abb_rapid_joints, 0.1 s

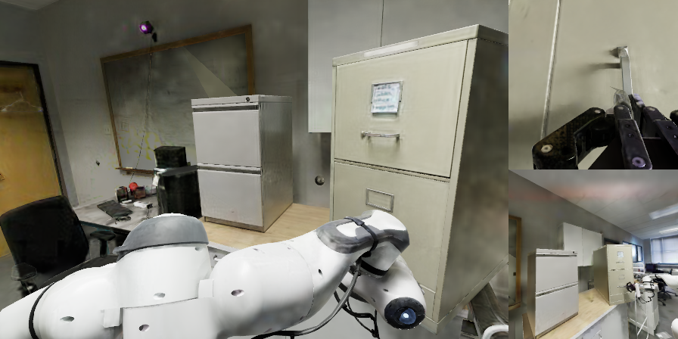R joints 75 -60 -107 -101 50 148 -25, 619 -459 219, 96 27 -10, 12 -5 99, 11. Camera -173 -553 627, 81 54 -23, 54 -84 -5
MoveAbsJ [74.9,-59.6,-107.4,-101.2,50.2,147.7,-25.2], vmax, fine, tool0;
g_MoveTo 11.0;

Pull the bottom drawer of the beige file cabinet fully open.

MoveAbsJ [70.6,-59.1,-105.5,-105.7,51.4,147.9,-27.2], vmax, fine, tool0;
g_MoveTo 0.0;
